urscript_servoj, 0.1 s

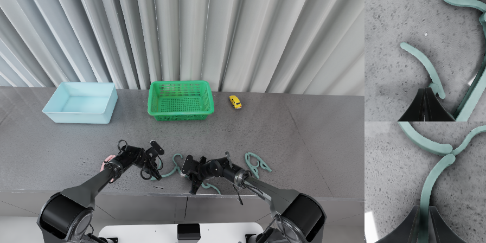R joints 37 93 -54 26 35 -50, 254 -39 15, 18 43 -89, 93 -35 2, 9. L joints -27 94 -59 -11 46 29, 298 127 21, 19 -22 -96, -74 -67 1, 0. Camera -47 16 788, 63 -3 -78, -2 -100 2
servoj([0.6479, 1.6257, -0.9351, 0.4560, 0.6104, -0.8807]) # right
rq_move(231) # right
servoj([-0.4711, 1.6428, -1.0322, -0.1918, 0.7995, 0.5093]) # left
rq_move(255) # left

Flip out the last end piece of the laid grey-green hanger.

rq_move(255) # right
servoj([-0.4525, 1.6137, -1.0196, -0.1990, 0.8190, 0.5315]) # left
